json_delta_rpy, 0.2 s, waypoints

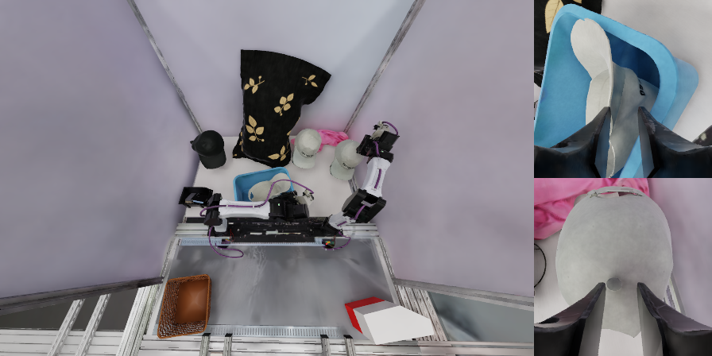R 399 -497 282, 83 -19 -52, -26 -96 -8, 30. L 139 -59 219, 79 -27 -55, -60 -50 -62, 25. Camera -166 17 955, 49 3 -87, 1 -100 -3

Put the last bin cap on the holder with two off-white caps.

{"left": {"position": {"x": 2.7, "y": 0.0, "z": 17.9}, "rotation": {"roll": -5.6, "pitch": 2.5, "yaw": -3.1}}}
